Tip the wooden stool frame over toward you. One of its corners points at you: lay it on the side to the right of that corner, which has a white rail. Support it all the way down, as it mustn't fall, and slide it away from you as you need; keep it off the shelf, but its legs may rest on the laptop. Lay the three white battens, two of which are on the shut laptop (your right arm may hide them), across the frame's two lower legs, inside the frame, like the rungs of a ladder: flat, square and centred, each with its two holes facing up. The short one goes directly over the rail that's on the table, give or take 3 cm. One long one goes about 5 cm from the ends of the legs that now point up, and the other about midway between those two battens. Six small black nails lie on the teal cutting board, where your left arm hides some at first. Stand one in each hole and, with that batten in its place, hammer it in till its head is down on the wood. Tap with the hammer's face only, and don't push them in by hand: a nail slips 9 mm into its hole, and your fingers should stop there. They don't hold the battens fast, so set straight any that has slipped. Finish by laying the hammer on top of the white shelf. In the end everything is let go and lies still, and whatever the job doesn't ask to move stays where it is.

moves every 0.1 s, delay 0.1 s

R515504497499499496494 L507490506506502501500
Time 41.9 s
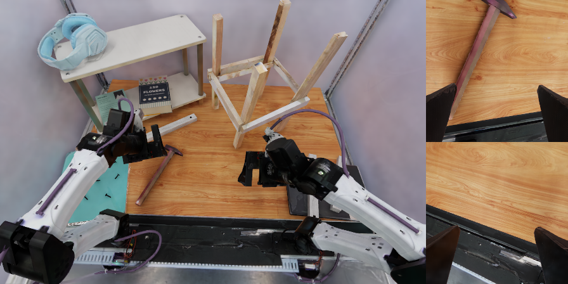C556 R537673332461576552592534520090 L454675353527579555594465505090

R529508495498497493494 L513480513512504502500
R549510497499498490485 L529462518519509502500
R563510501501499489489 L541445524527514502500
R573509504503500487486 L553427527533519500493
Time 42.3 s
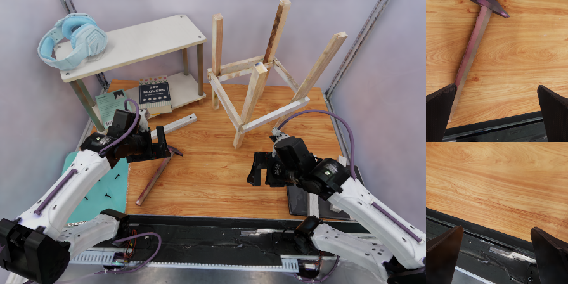C556 R546674333466578553594530516078 L459674353529577557594467496090

R577508507504501486493 L559419529536522499493
R580507508504503485495 L563418526536524498492
R582505509504504484500 L566419522535526498500
R585506507502507484500 L566419520535525498495
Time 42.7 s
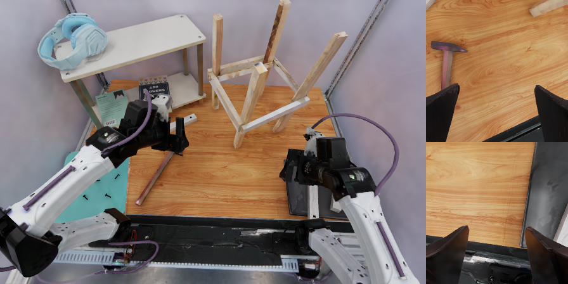C556 R574675337485578561598518500068 L477656357546560566589473463082

R588505505500509484500 L565418519536525498500
R580505502497508486500 L565417517536525497494
R572502503497507487500 L565418514536527497500
R551496504499504491500 L565418511534527496494
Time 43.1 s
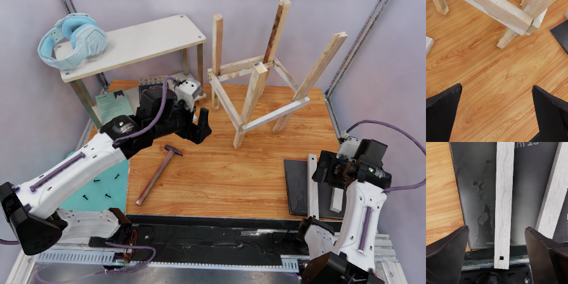C556 R602680336508583556597506477068 L497639361563543565575487436076

R537491506501503493500 L566420507533528496500
R522488507504501495500 L559427505529525496495
R513487509505499495500 L552435504525522496500
R508488509505498496500 L537447504519515495500
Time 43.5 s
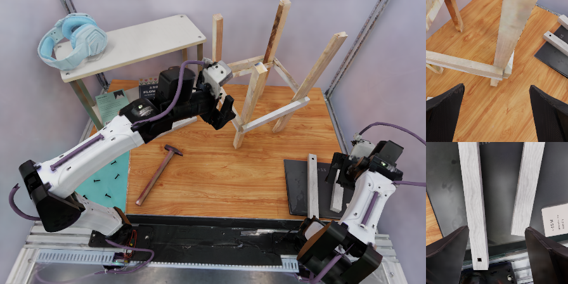C556 R612682334513586550596502471068 L515622365578528556557505418070

R506488509505498496500 L527454505514509494500
R506488509505498496500 L516465501510505494500
R506488509505498497500 L510470499508504494500
R505489508504498497500 L506475497506503495500
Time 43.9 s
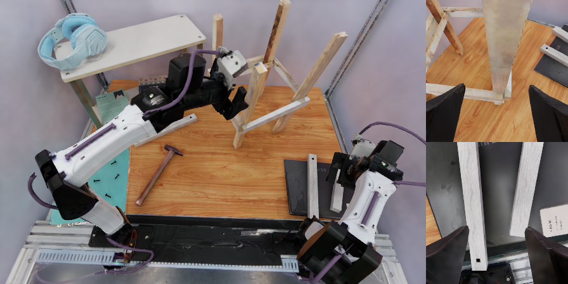C556 R612681335514585551596501472068 L523616368582523552551512415069

R503493506503498498500 L505476497506503494500
R501498503 L505476497506503494500
L505477497506503495500
L504478497505502495500
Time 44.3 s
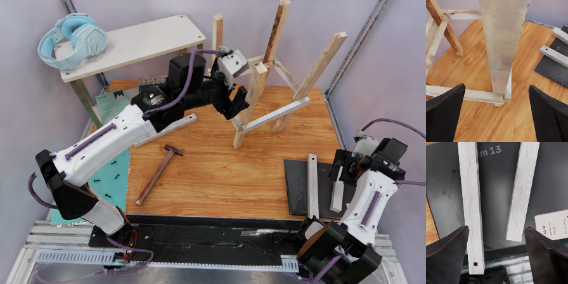C556 R614679337515583554596500473068 L523615368583522552550513415069

L503482498504502496500
L502491499502501498500
hold
L500503501
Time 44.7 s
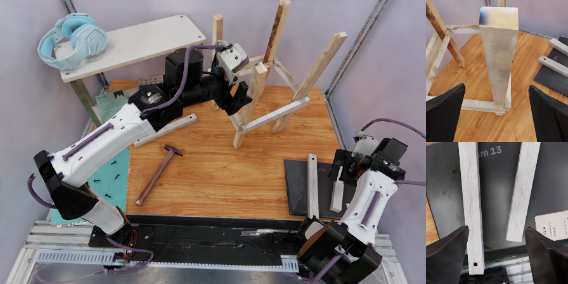C556 R614679337515583554596500474068 L524609367585516551549515414069

L500503501
L500503501
L500503501
hold
hold
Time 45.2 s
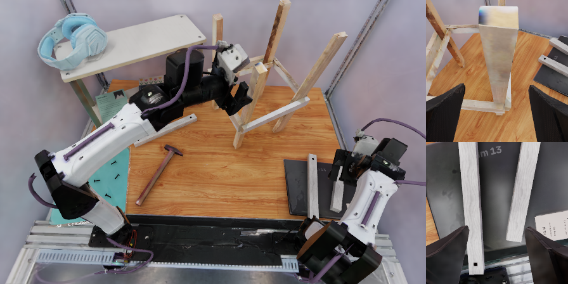C556 R614679337515583554596500474068 L524609367585516551549515414069

hold
L509500504
L518499507
L518500507
L517505508
L512507508
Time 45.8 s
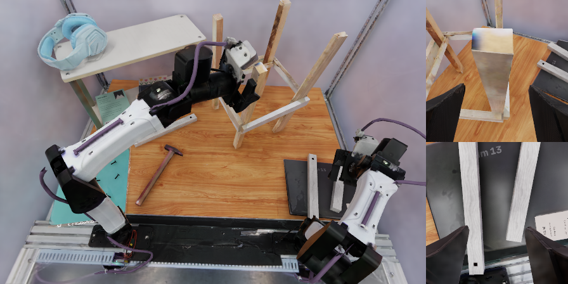C556 R614679337515583554596500474068 L530608369586515549547515413069

L511503509
L508503507
L507503506
L505502506
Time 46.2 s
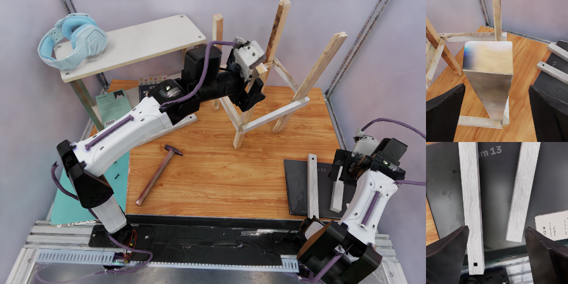C556 R614679337515583554596500474068 L534610371586516549547515413069

L506501506
L506502506
L506503506
L506503506
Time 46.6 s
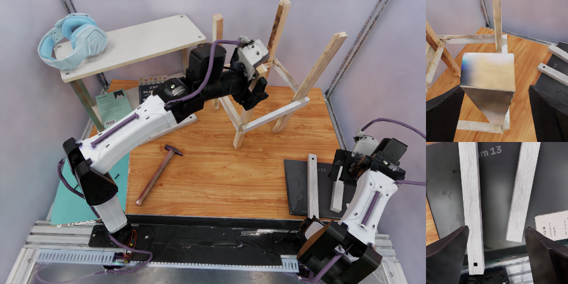C556 R614679337515583554596500474068 L536610372586516549547515413069

L504502505
L502501504
L500501502
hold
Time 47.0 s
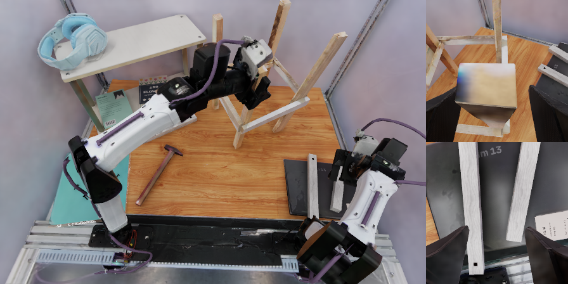C556 R614679337515583554596500474068 L538610373586516549547515413069

L498501501
L498501501
L499502501
L499501501
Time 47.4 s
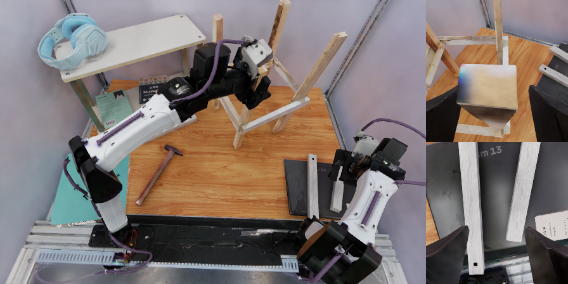C556 R614679337515583554596500474068 L538610373585516550548515413069

hold
hold
hold
hold
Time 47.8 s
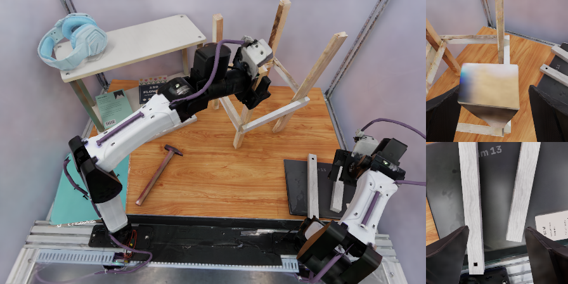C556 R614679337515583554596500474068 L537610374585516551549515414069

hold
hold
L500500500500500499460
L500500500500500499460
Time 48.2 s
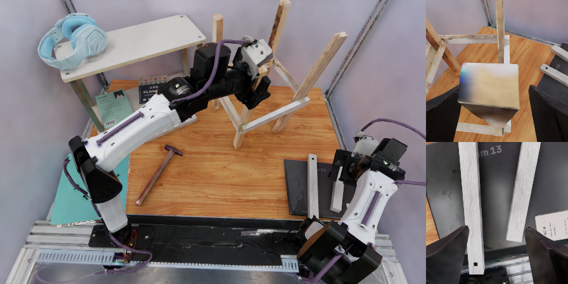C556 R613679337515583554596500474068 L537610374585517551549515414063

L500501500500500499460
L500501499500501499469
L501501499500501500470
L501501499500501500470
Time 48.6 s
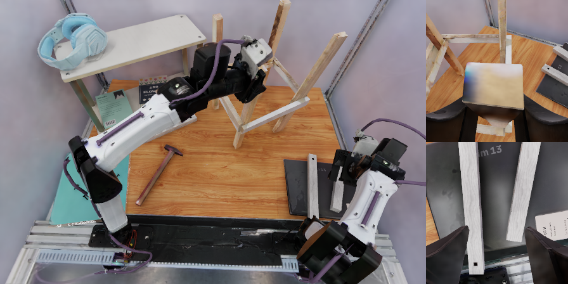C556 R613679337515583554596500474068 L537610374584516552550515415030

L501501499500501500470
L514498493502501503490
L527495488503502507490
L530496481507506510490
L529500474511511512490
L517507472514517513490
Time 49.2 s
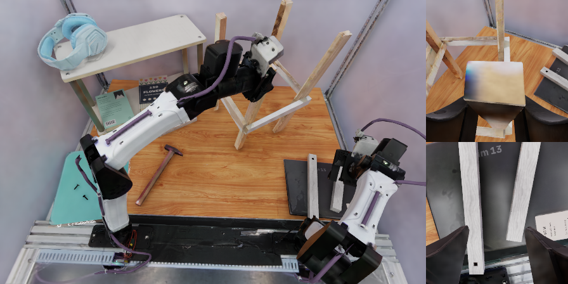C556 R613679337515583554596500474068 L542608374583518553551515415030

L511509474516521515490
L507510476517525516490
L504511477518528516490
L498513478518529516490
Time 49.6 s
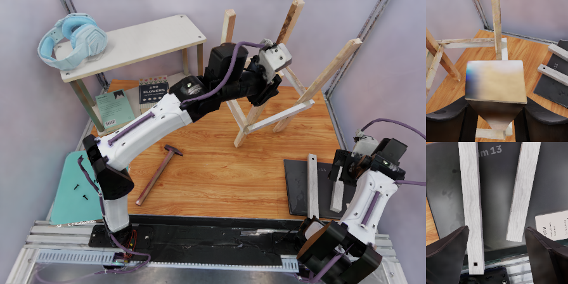C556 R613679337515583554596500474068 L545609369587519546541524412030

L492514480518529515490
L485517481518529513490
L479520481518529511490
L474522482518529509490
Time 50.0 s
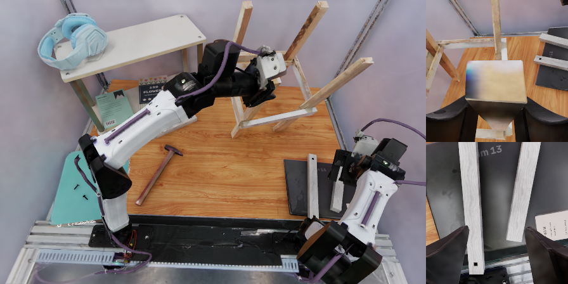C556 R613679337515583554596500474068 L543611367593522529520536409030

L472521484517528507490
L472521485517528504490
L473521484518528502490
L472523482519529501490
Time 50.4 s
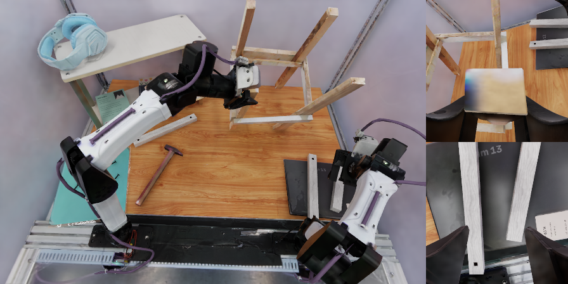C556 R613679337515583554596500474068 L532616366596524514502545411030

L473524481519529499490
L473526477519527497490
L474529473519525495490
L476531469518520493490
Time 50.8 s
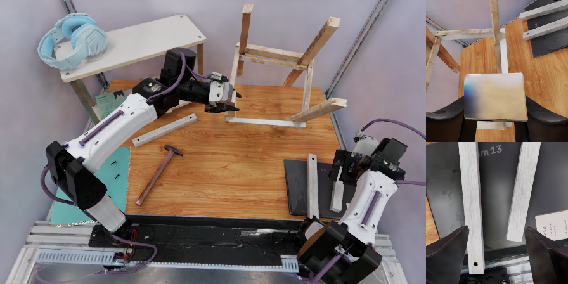C556 R613679337515583554596500474068 L523623366597524501488554417030

L478532467516516492490
L480532467514513490490
L481532469512511490490
L489520478509509492490
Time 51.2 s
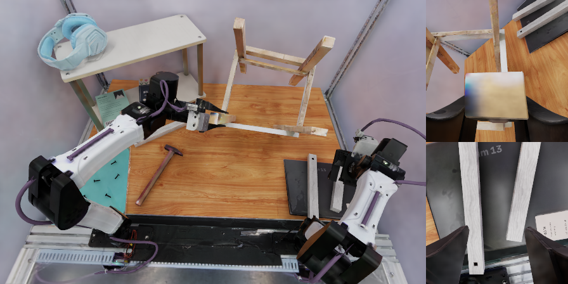C556 R613679337515583554596500474068 L513635358598517493483568428030

L488519482508506492490
L487522482507506492490
L485528479508505492490
L485528481508503493490
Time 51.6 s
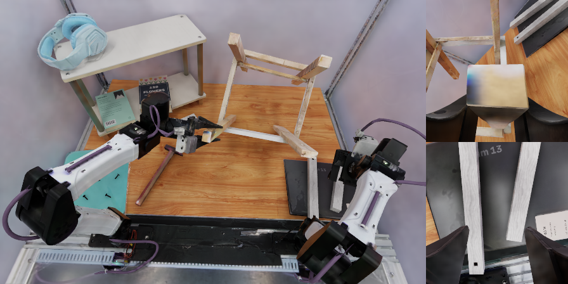C556 R613679337515583554596500474068 L509643351599511489485575436030

L489526485507502494490
L491524488507501496490
L495523497506501497490
L498523504506501498490
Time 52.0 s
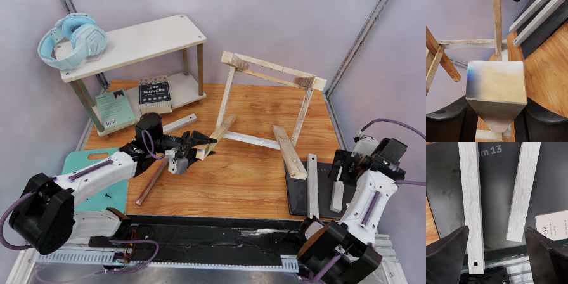C556 R613679337515583554596500474068 L506652345599505486488582444030

L502523512506501498490
L504525517507501498490
L505524521507500498490
L504523524506499499490
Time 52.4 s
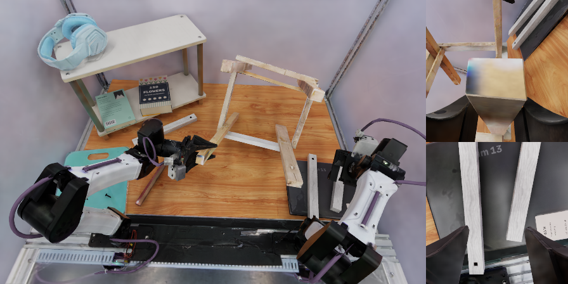C556 R613679337515583554596500474068 L507658346598503481488586451030

L503521528505498499490
L504520531505497499490
L505518536505497499490
L506517540504496499490
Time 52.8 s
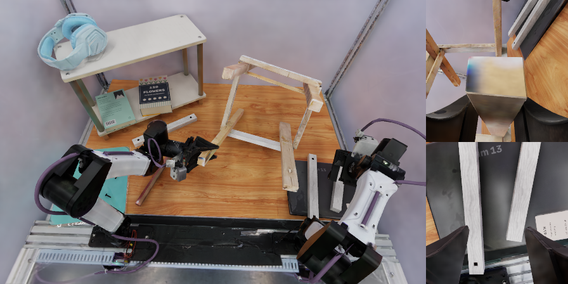C556 R613679337515583554596500474068 L508664349597502477488589457030

L507515545503496499490
L507514548503495499490
L507513549503495499490
L506511547502494499490
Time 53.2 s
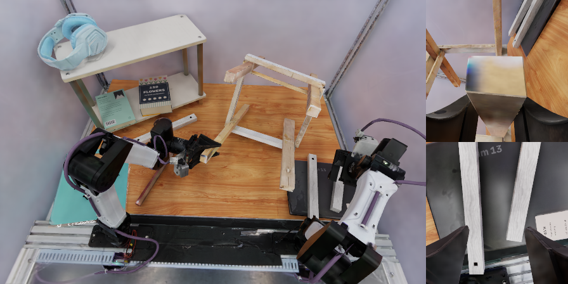C556 R613679337515583554596500474068 L511671357596501472488593464030

L505508543501493500490
L503504535500492500490
L502502533499492501490
L502502533499492501490
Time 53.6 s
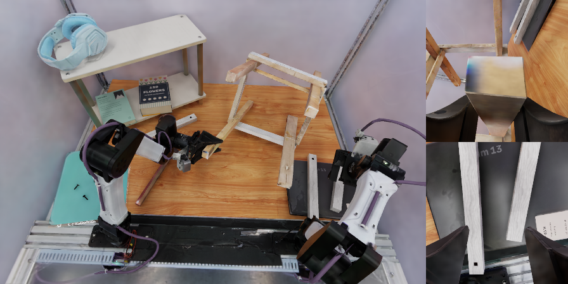C556 R613679337515583554596500474068 L512675362595500469489594467030

L503502534499492500490
L503502534499492500490
L503502533499491500490
L503500532499491501490
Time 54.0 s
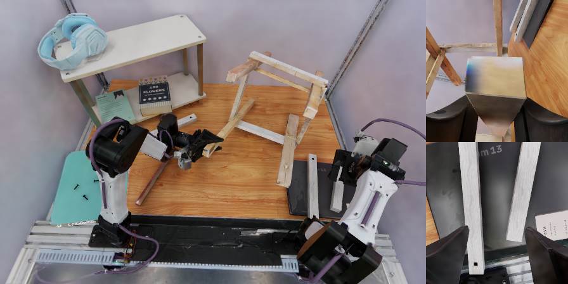C556 R613679337515583554596500474068 L513677365595500468490595469030

L503499533499491501490
L502499531498491501490
L501499529498491501490
L501498526498491501490
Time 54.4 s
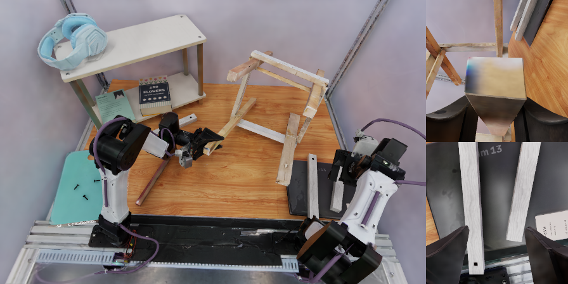C556 R613679337515583554596500474068 L513677367595500468490595470030

L501497525498491501490
L501497525498491501490
L501497525498491501490
L500498523498491501490
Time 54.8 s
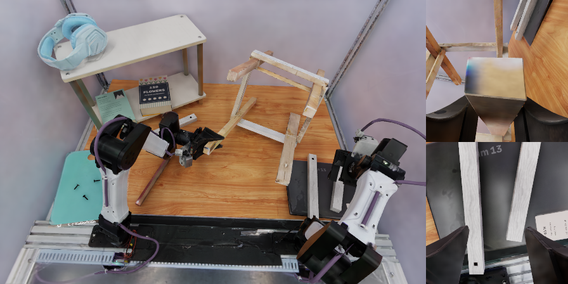C556 R613679337515583554596500474068 L514677368595500468490595470030

L500499519498491501490
L500500515499492501490
L500501512499493501490
L500501511499493501490
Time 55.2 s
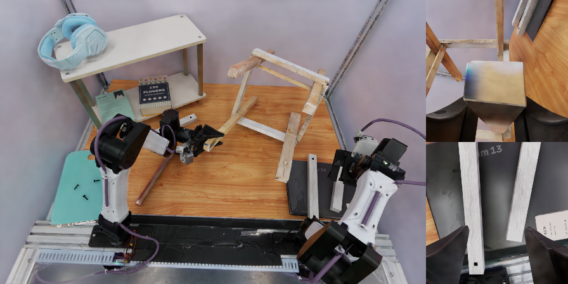C556 R613679337515583554596500474068 L514677371595500470490594469030

L500501509499494500490
L499501506499495500490
L499500503
hold
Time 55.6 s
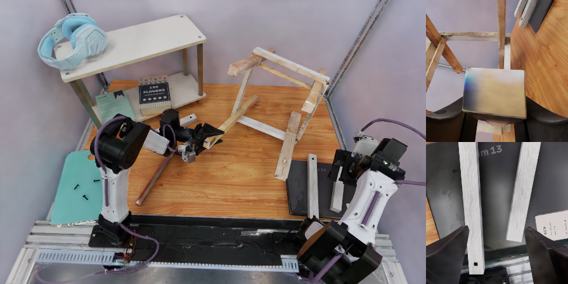C556 R613679337515583554596500474068 L514677374597501475491594468030

L499500497
L499500495
L499500495
L499501495
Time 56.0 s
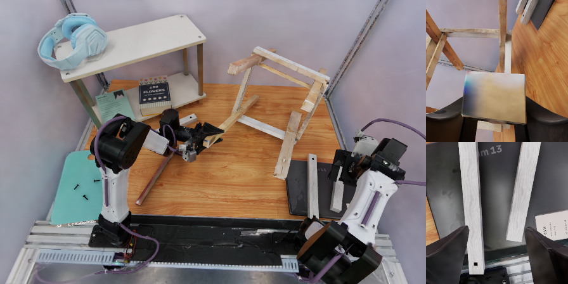C556 R613679337515583554596500474068 L514677375597501477492594467030

L499501495
L499502495
L500502495
L500501495
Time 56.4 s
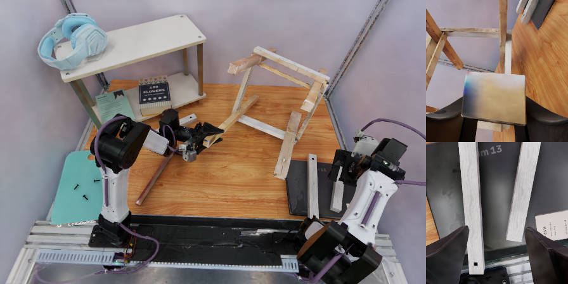C556 R613679337515583554596500474068 L514677375597500477492594467030

L500501495
L500500495
L500500495
R496491505506505499500 L500500495
R492483510512510498500 L500500495
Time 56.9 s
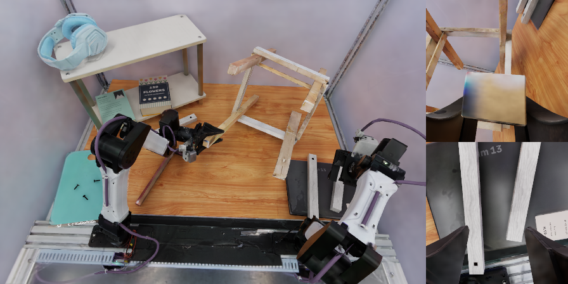C556 R613679337515583554596500473068 L514677375597500478492594467030

R479474511518516497500 L500500496
R468467513523518496500 L500500496
R462464512524521497500 L500500496
R463463511524525499500 L500500496
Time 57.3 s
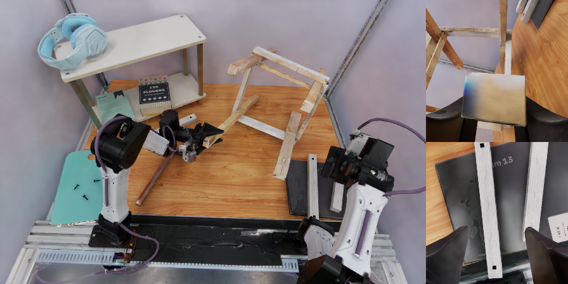C556 R604672339521573564594502467068 L514677375597500478492594467030

R456470506517524506500 L500500496
R450478501510521512500 L500500496
R448482490499517510500 L500500497
R448487483490513507500 L500500497
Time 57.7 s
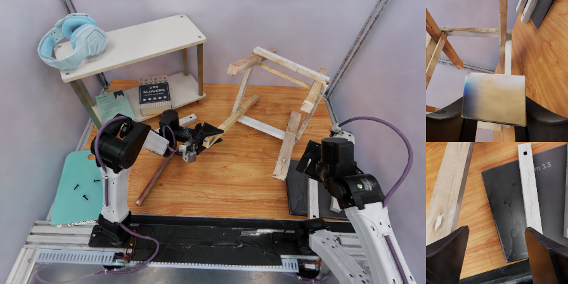C556 R585666341520566573593510465068 L514677375597500478492594467030

R457493483485512501500 L500499497
R466497486484511497500 L500500498
R479496492489510496500 L500499498
R485492497494507497500 L500499498
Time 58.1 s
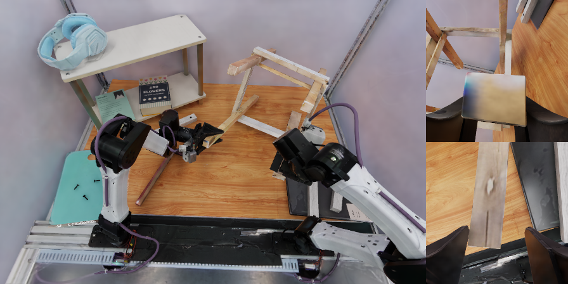C556 R563665337518579559593506463068 L514677375598500478492594467030

R494490498499504498500 L500499498
R500490499502503499500 L500499498
R504492500503502498500 L500499498
R505493501503502498500 L500499498
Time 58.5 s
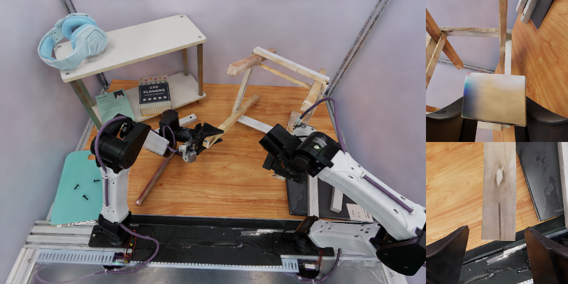C556 R560665336521582554591503459068 L514677375598500478492594467030

R504492501503501498500 L500499498
R505492502503501498500 L500499498
R504493502503501498500 L500499498
R503495502 L500499498
